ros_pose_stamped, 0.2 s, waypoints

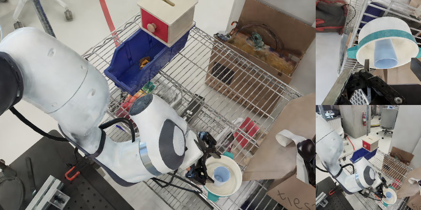R 583 -151 85, 29 -56 -78, 90 43 2, 73. Camera 285 -218 925, 34 35 -87, 71 -70 0
pose: {position: {x: 0.5831, y: -0.1505, z: 0.0855}, orientation: {x: 0.505, y: 0.796, z: -0.169, w: 0.287}}
gripper: {position: 0.0734}

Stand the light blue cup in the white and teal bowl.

pose: {position: {x: 0.5699, y: -0.1343, z: 0.1294}, orientation: {x: 0.504, y: 0.794, z: -0.175, w: 0.290}}
gripper: {position: 0.0735}
